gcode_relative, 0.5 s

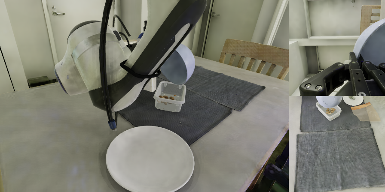R 556 73 212, -8 -98 15, 4 -16 -99, 5. Camera 192 511 323, 66 -59 -47, -65 -76 5

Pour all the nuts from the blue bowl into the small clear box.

G91 G1 X0.2 Y2.2 Z-0.9 A-1.0 B-0.2 C0.2 S0.3
